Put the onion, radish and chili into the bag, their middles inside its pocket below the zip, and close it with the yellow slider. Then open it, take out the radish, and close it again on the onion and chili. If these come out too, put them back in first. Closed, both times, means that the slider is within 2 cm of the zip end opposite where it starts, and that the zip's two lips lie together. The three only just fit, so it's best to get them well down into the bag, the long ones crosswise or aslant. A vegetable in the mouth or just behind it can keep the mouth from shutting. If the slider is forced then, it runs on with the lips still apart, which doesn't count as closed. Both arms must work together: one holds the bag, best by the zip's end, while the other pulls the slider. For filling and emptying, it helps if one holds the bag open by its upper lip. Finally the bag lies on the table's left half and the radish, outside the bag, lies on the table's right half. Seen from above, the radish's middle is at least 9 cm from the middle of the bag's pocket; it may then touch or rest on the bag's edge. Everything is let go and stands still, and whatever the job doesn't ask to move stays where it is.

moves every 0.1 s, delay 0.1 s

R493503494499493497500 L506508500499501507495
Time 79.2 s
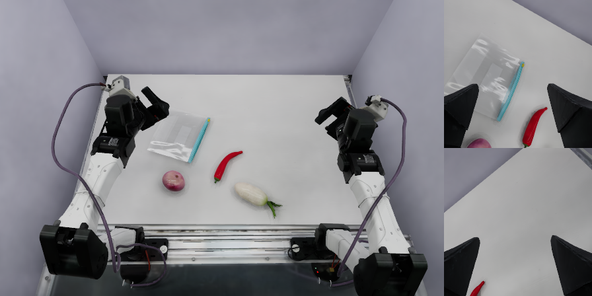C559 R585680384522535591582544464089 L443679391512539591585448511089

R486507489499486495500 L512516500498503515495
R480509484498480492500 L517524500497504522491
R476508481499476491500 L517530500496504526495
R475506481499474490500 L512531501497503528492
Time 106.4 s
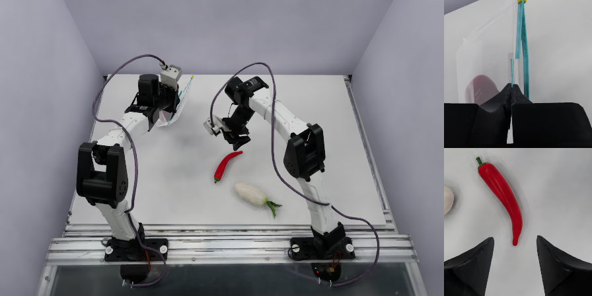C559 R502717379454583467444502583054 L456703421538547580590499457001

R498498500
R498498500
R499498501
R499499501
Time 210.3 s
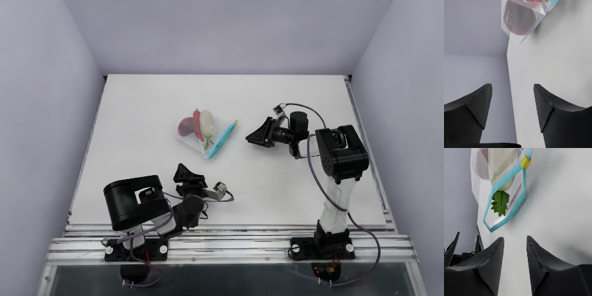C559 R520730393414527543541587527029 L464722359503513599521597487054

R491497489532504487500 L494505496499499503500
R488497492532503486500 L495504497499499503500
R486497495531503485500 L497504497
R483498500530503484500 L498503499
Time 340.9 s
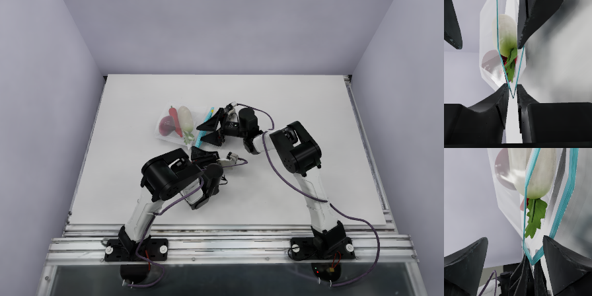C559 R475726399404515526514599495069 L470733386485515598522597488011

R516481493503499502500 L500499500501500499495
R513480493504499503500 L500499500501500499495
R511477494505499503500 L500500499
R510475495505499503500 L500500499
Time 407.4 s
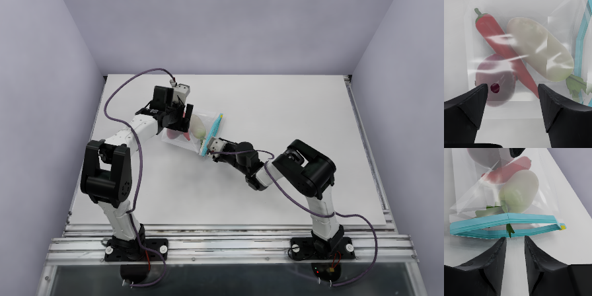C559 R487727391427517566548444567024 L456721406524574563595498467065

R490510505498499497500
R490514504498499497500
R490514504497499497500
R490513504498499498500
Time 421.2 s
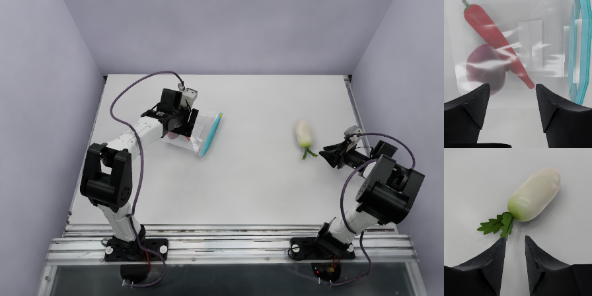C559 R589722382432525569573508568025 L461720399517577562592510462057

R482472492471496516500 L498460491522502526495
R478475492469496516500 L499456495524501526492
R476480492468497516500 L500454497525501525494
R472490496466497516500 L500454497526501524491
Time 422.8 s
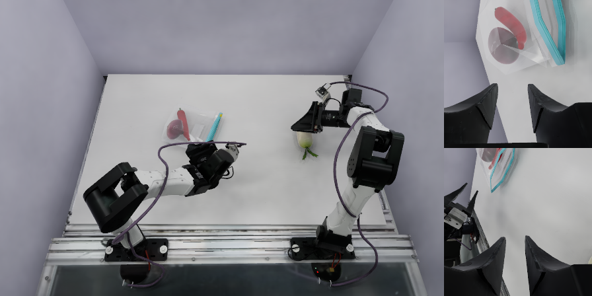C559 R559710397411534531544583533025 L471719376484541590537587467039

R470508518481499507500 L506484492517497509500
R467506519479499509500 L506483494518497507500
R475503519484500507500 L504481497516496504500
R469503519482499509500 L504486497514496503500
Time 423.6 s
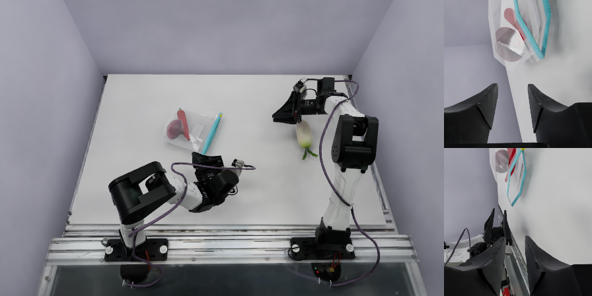C559 R542714409406530518531595502025 L473724372481525595518596478039

R463506521487498508500 L499494502508495496500
R460510522489498507500 L499497502507495496500
R460514518493499505500 L498498502507495496500
R462513518496500504500 L499498503507495495500
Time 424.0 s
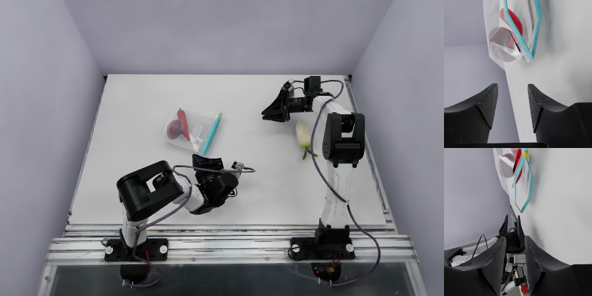C559 R533717414405527514526596492025 L473728372481525595517596478039

R464514519499500503500 L499493503508495495500
R464516521 L500488503508495495500
R466517521 L500483503508496495500
R469517519 L500481503508495495500
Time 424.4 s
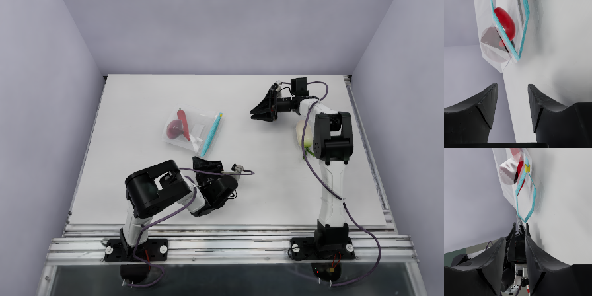C559 R523721418404524511523597489025 L473731371481525595517596478039

R474514517502502499500 L499482502507495496500
R482510514503503499500 L500482502507495496500
R485509513503503499500 L500483502506496496500
R487509512502503498500 L501485503505497496500
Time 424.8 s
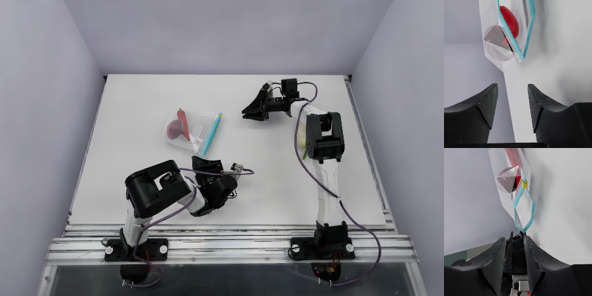C559 R516724421403523510522597489025 L473730372480522595519596482039

R486510511502502498500 L502488503503498497500
R485511510501502498500 L503490502502499497500
R485511508 L504492502502500497500
R486511507 L504496501
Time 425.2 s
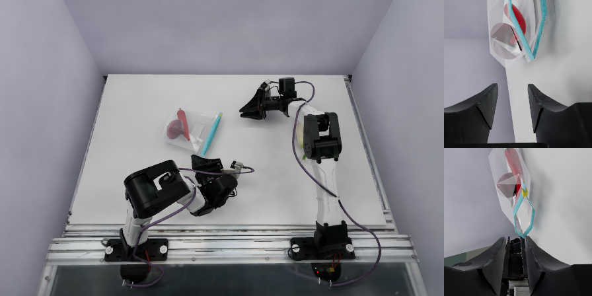C559 R513726423403523511522597489025 L473727372478519596522597486039

R487511508502502498500 L502500501
R489509508502502498500 L501502501
R490508507502502499500
R492506506502502499500 L501502500
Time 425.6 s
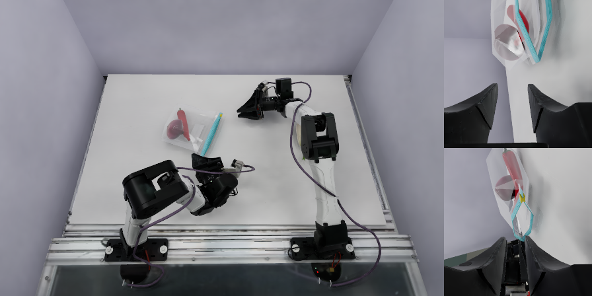C559 R511727424403524511523597489025 L473726372478519596522597486039

R493506504502502499500 L501502500
R494507504502502498500 L501502500
R494507504502502498500 L501502500
R494507503 L501502500
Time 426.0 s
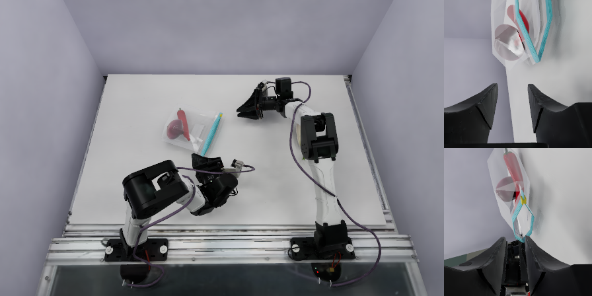C559 R511727424403523512522597489025 L473726372478519596522597486039

R495506503 L501502500
R496505502 L500502500
R499503501 L500502500
L500502500
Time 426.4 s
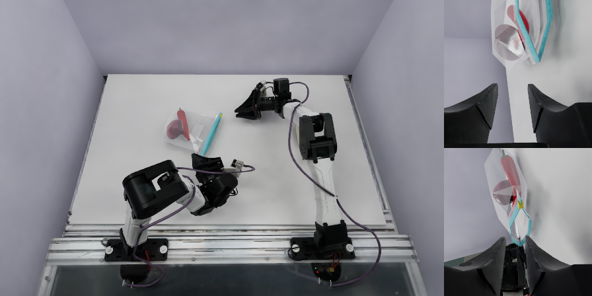C559 R509728425404525513524597490025 L473726372478519596522597487039

L500502500
L500502500
hold
hold
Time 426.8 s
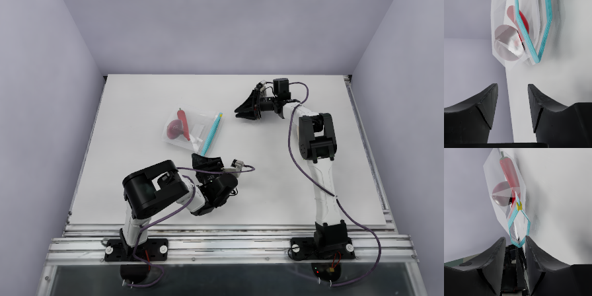C559 R509729425404525513524597490025 L473726372478519596523596486039

hold
R492503502 L501506499
R484508505500499500500 L502511498499499501500
R476511507 L502515498
R471512508500498500500 L503515499
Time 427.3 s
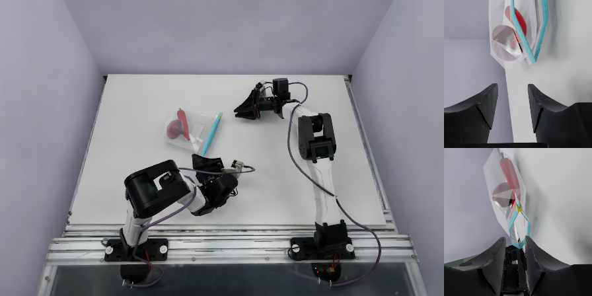C559 R507730427404525513524597491025 L473729372478520596521597485039

R471510505 L504511501
R475506505 L506508504
R480503505 L508504508502498497500
R483501505 L508502512502498497500
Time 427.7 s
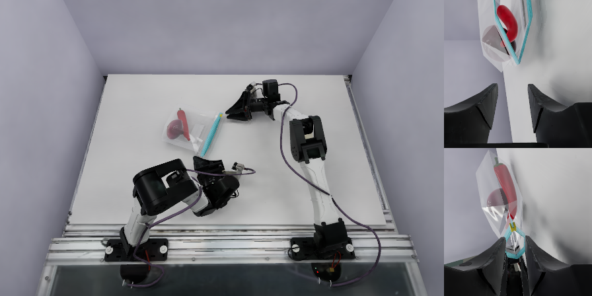C559 R500734427404525511524597490025 L474732373477520595520597484039

R487500505 L507501515502498498500
R491500504 L505500515
R494500503 L502500514
R496499503501500500493 L501500513
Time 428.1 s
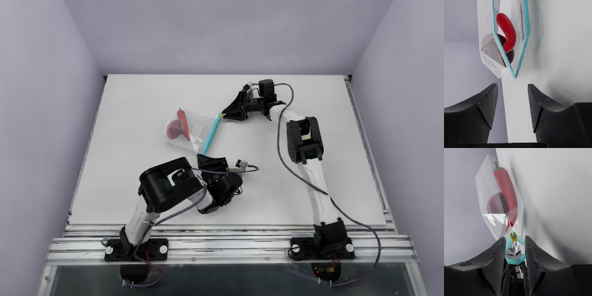C559 R497734428404525511524596489025 L477733376477519595522597486039

R497499502501500500493 L502499512
R497499502501500500495 L503500512
R497499501 L502500510
R497500501501500500491 L501500509
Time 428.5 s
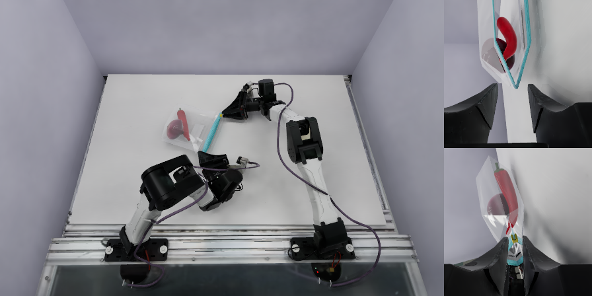C559 R496734428404525512524597490019 L478733379477519595522597486039

R497500500501500500490 L501500508
R498500499500500500483 L500501507
R499500500500500500489 L500500506
R500500500500500500493 L499500504
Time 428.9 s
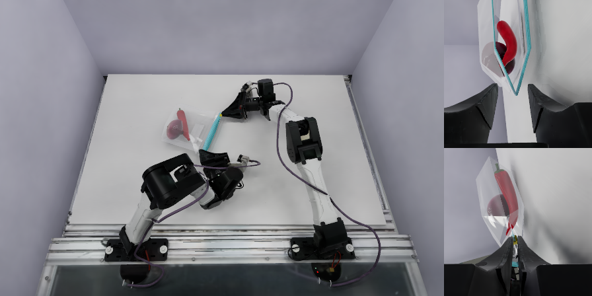C559 R496734428404525512524597490007 L479733380477519596522597486039

R500500500500500500494 L498500503
R500500500500500500494 L498500503
L498500503500499499490
L499500503500499500490
L500500502500500500493
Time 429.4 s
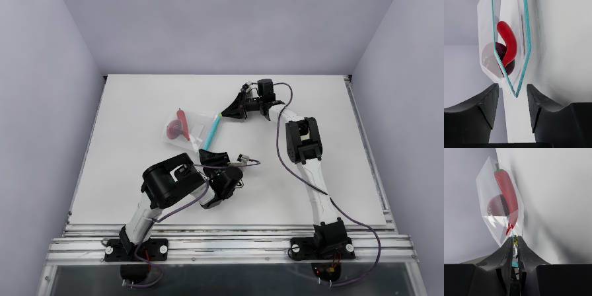C559 R496734428404525512524597490007 L478733381477519595522597486030

hold
hold
hold
L499501499500500500493
L499501499500500500493
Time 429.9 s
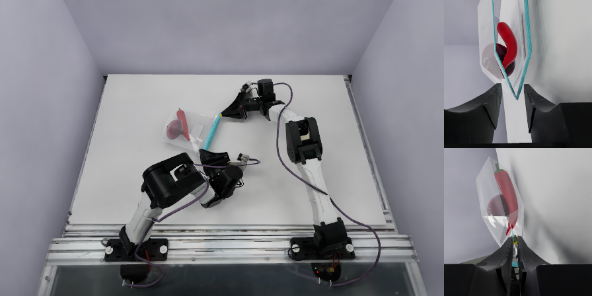C559 R496734428404525512524597490007 L479733381477519595522597486028

L499501499500500500494
hold
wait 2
L499500499500500500492
L499500499500500500492
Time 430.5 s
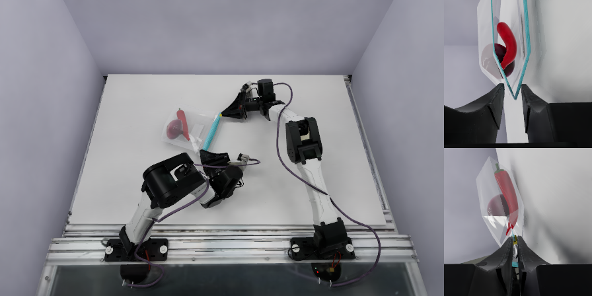C559 R496734428404525512524596489007 L479733382477519595522596486021

L499500499500500500494
hold
hold
hold
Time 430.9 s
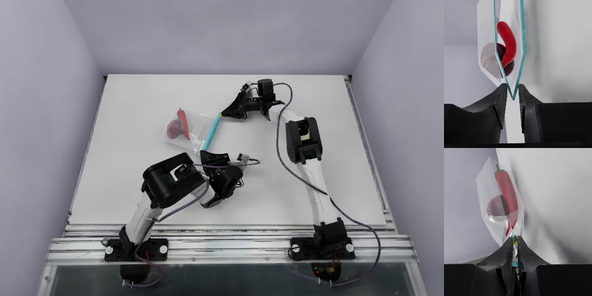C559 R496734428404525512524596489007 L479733381477519596522596486016

L499500499499500500493
L499500499499500501493
L499500500499500501495
hold
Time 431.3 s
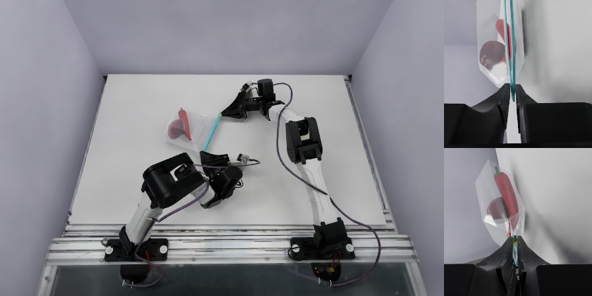C559 R496734429404525512524596490007 L478733381477519595522597486008

hold
hold
L500499500500500500493
L500498500500499500493
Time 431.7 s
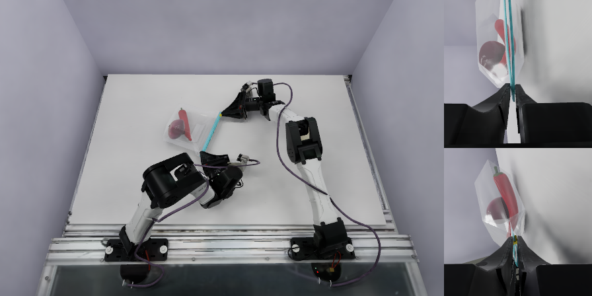C559 R496734429404525512524597490007 L478734381477520595521597485006

L500498500501499499495
hold
L500498500
L500498500
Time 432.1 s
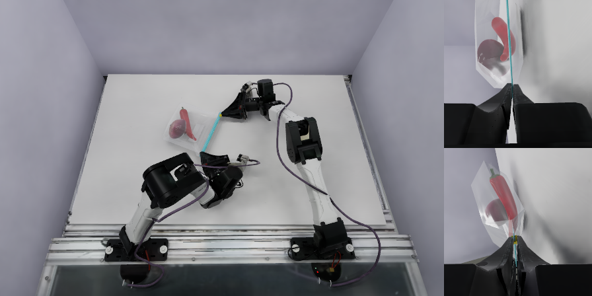C559 R496734429404525512524597490007 L478734381477520595521597485003

hold
L501498501
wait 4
L501498501
hold
hold
hold
R498499494
R496499488
R493499479
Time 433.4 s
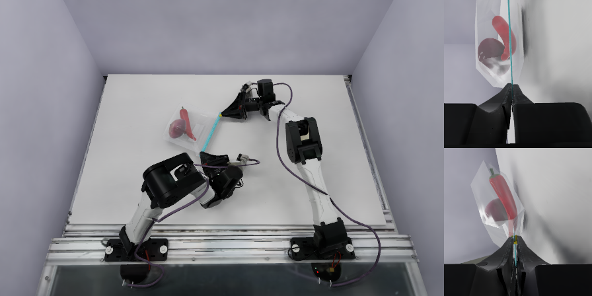C559 R496735428404525512524596489006 L478734381476519595521597486002

R489495472
R485492467 L502499501
R483492465 L502499501
R483493464 L502499501
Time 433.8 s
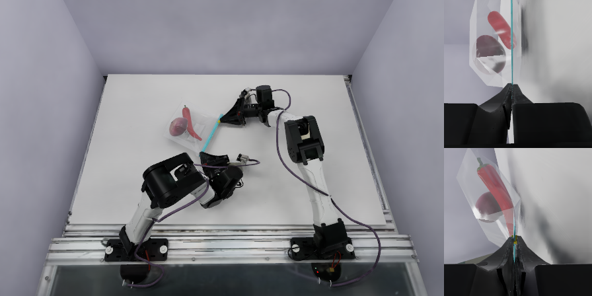C559 R494736420404525511524596488006 L478734381476519595521597486002

R483494464
R483494464
R483495464
R483496463
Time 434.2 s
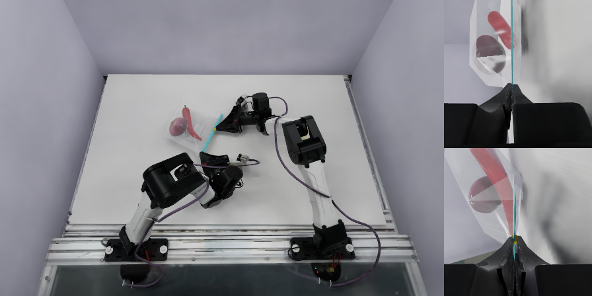C559 R490735410404525511524596488006 L478734381476519595521597486002

R483496463
R483497463
R484497466
R487498472
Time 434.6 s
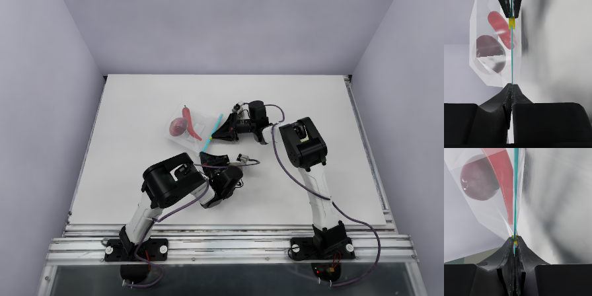C559 R486734400404525510524597489006 L478734381476519595521597486002

R489499477
R490499480
R491500482
R492500483
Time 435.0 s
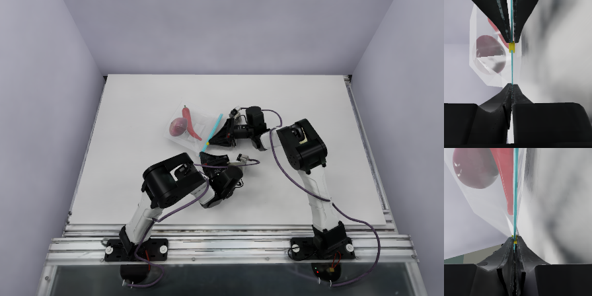C559 R483734393403524509523597489006 L478734381476519595521597486002

R493500488502502499494
R494500489502502499494
R494501489502502498494
R494501488501503498494
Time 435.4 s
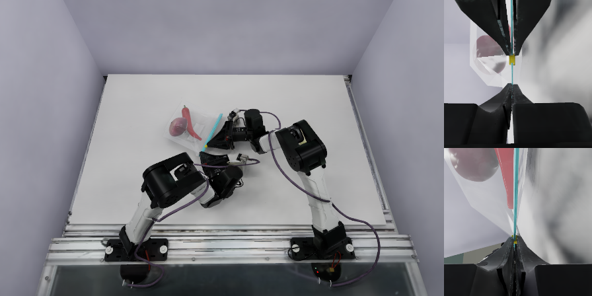C559 R482734391403523509522597490006 L478734381476519595522597486002

R494501487501503498494
R495502489501503498494
R496502493501503498494
R497502495501503498494
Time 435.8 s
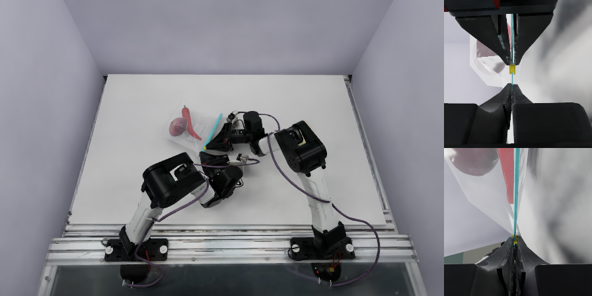C559 R481733388403523509522597490006 L478734381476519595522597486002

R497502496501503498494
R498502496501503498494
R498502496501503498494
R498502497501503498494
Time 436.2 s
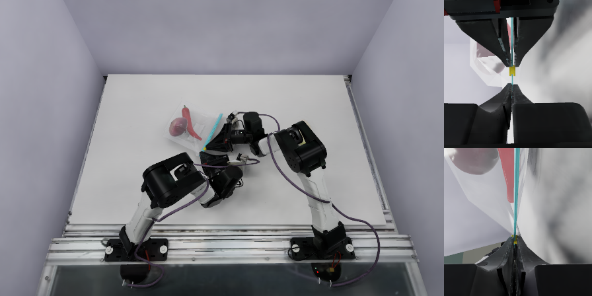C559 R481733387403523509522597491006 L478733381476519595522597486002

R498502499501502498494
R499502502
R500502503
R501503502
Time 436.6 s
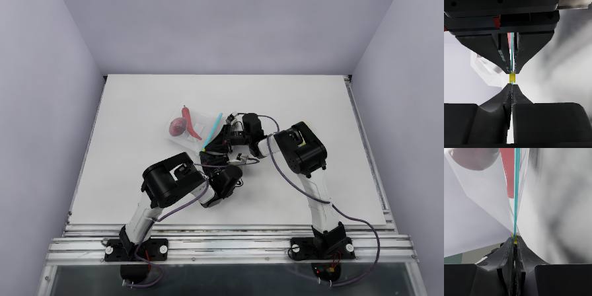C559 R480733386403524510523597491006 L478733382476519595523596486002

R501502502
R501502502
R501502502
R501502502
R501502502
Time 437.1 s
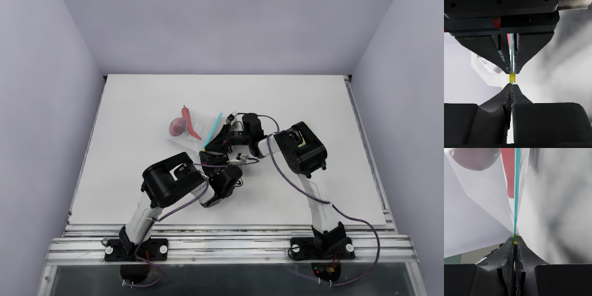C559 R480733387403524510523597491006 L478733382476519595523596486002

R501502501
R501502501 L500500499499500501517
R501502501 L500500499499500501517
R501502501 L499500499499500501515
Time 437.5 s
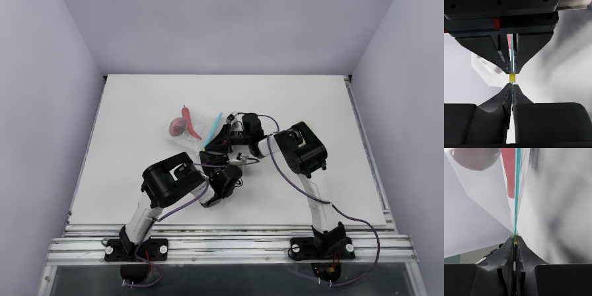C559 R480734387404525512525597493006 L479733382477519595524596487016

L496503497
R502498498497499502494 L495504497498500503500
R501498498497499502494 L495504496498500503500
R501498499497499501494 L495504496499500503500
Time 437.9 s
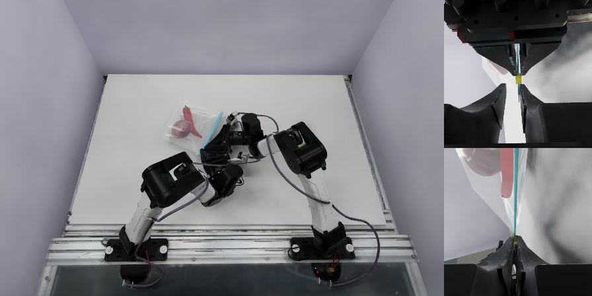C559 R480734387404526513525597492006 L479732383477519595524596487018

R501498499 L495504496499500503500
R501498498 L494505495499500503500
R501498498 L494504493
R500498498 L495502492
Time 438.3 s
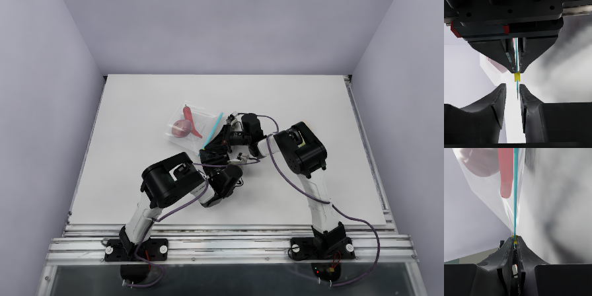C559 R480734387404526512525596491006 L478733382477520595522596485018

R500498498 L496500490
R500499498 L496499488
L494500488
L493501488
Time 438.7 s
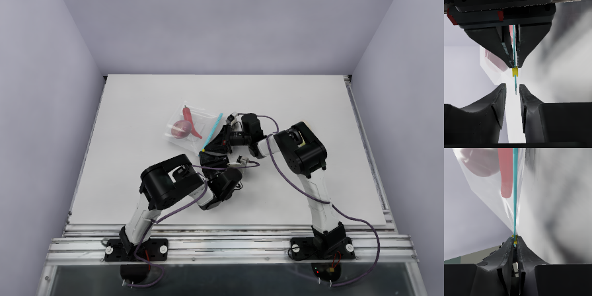C559 R480734386404526511525596490006 L478733379479520596522596485018

L491502489500497500500
L491503489500496501500
L491503489500496501500
L492504491500497501500
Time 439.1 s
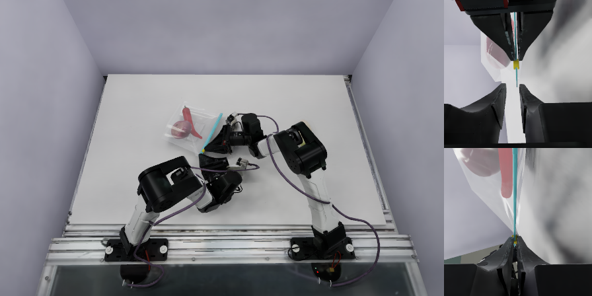C559 R480734386404525511524596490006 L478732377479519596523596485018

L491504493500497501500
L492504496500497502500
L493503497500497501500
L493503498500497501500
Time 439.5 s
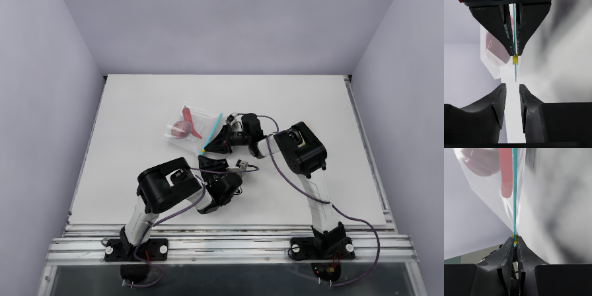C559 R480734386404525511524596490006 L478732375479520596523596485018

L493503498500497501500
L494503498500497502500
L495502498
L497502499
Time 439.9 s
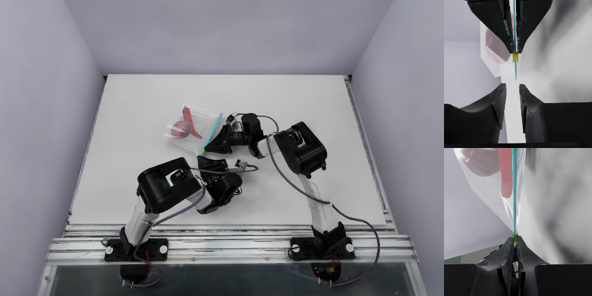C559 R480734386404525511524596490006 L476732375477519595523596486018

L498502499
L499502500
L500502500
hold
